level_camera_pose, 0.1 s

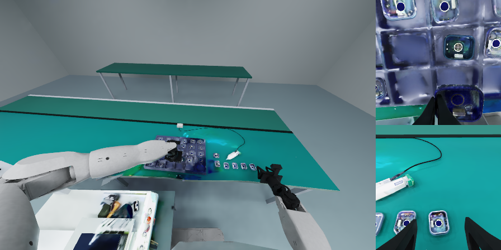R 484 676 292, 10 40 91, 99 -1 -11, 50. L -86 686 359, 3 98 19, 98 1 -17, 3. Base. Camera 785, 0 70 72, 100 0 0
R621669323510540591599499489050 L478671340503598519598501483003 B500500500

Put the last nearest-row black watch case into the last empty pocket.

R621669323510540591599499489051 L473673338503599517599499484000
